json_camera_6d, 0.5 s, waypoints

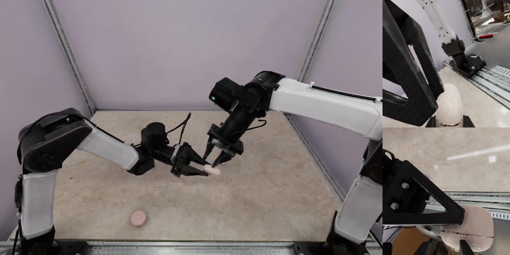R 54 94 542, -49 78 38, 84 54 -2, 27. L 43 125 571, 91 28 -31, -39 84 -38, 23. Camera 642, -1 -77 -64
{"right": {"position": [0.054, 0.094, 0.542], "rotation": [0.220, -0.313, 0.924, 0.842, 0.540, -0.018], "gripper": 0.027}, "left": {"position": [0.043, 0.125, 0.571], "rotation": [-0.157, -0.464, -0.872, -0.390, 0.841, -0.377], "gripper": 0.023}}

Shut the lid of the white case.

{"right": {"position": [0.054, 0.095, 0.525], "rotation": [0.213, -0.334, 0.918, 0.841, 0.541, 0.002], "gripper": 0.027}, "left": {"position": [0.043, 0.125, 0.571], "rotation": [-0.157, -0.464, -0.872, -0.389, 0.841, -0.377], "gripper": 0.017}}
